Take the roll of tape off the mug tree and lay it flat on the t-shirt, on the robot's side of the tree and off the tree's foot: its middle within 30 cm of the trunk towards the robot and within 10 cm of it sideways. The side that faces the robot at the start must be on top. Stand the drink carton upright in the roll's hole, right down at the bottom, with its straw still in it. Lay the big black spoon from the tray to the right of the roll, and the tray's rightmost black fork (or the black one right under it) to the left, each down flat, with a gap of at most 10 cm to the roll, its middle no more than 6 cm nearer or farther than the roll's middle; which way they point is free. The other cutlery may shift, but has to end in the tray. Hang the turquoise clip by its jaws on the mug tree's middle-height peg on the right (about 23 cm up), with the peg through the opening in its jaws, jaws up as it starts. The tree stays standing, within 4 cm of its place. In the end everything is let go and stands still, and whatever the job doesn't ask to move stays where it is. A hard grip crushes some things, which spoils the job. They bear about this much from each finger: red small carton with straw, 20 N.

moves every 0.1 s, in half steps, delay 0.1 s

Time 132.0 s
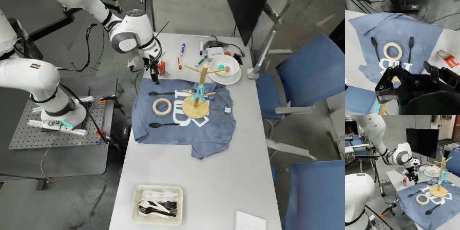C563 R478680398517598489491513599076e384539381

R506498499
R504498500
hold
hold
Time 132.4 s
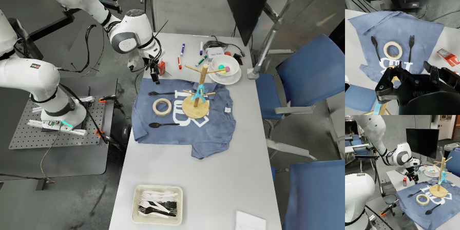C563 R479679398519598489491513599076e384539381

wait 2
R500500504e500500502
R501502514500506500500e504502504
R505502530502516502500e511506507
R507504550506526503500e517510510
R511506571509534505500e528514513
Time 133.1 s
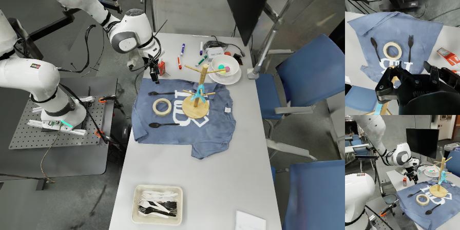C563 R479680401519598489498512599076e384539381

R515508583511542507500e536518514
R516508593511550509500e542522516
R514510599509554511500e548526519
R513512603509556511500e550528519
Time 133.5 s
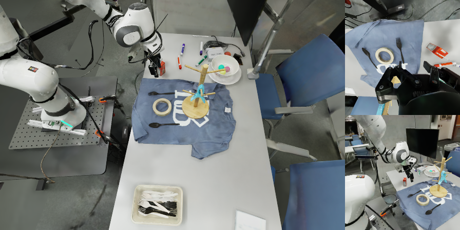C563 R479679413515599493518505598076e387540381

R509514608509558513500e554532520
R507514606510556515500e554532518
R505512602510554515500e554532517
R504508594508548515500e552530513
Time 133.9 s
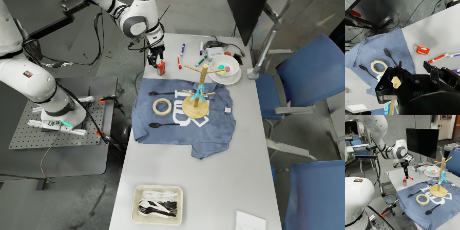C563 R479678428509600496545499589076e392542381

R501506582508542515500e547528509
R499506566506534516500e543524508
R501510546503524512500e535522506
R501514528501514510500e529518507
